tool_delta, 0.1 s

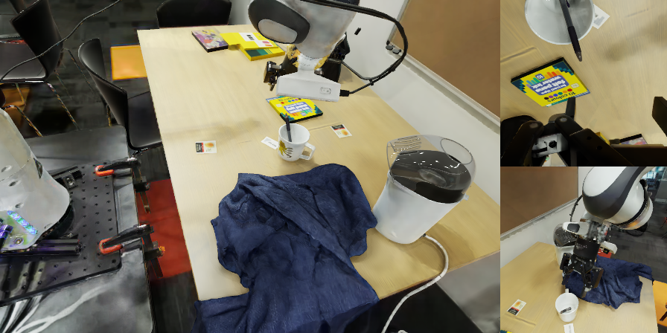R 133 419 688, -6 85 52, -100 -6 -2, 75. Camera 649, 6 73 68, 100 -9 0

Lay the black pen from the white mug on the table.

R505471522481501477476
